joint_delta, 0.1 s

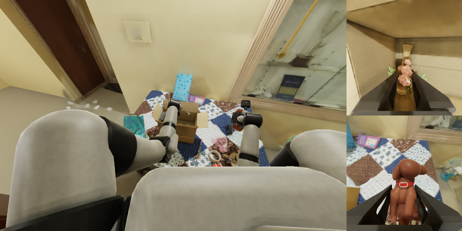R joints 12 1 19 -126 -12 66 -12, 536 -362 231, 69 -26 -68, -29 -96 8, 53. L joints -12 -21 -2 -71 -30 76 1, 584 113 134, 27 22 -94, -14 -95 -27, 30. Torso joints 720. Base. Camera 63 60 746, 70 0 -72, 0 -100 0

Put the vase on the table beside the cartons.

R500500500500500500500490 L516508471448500531488493 B500500500
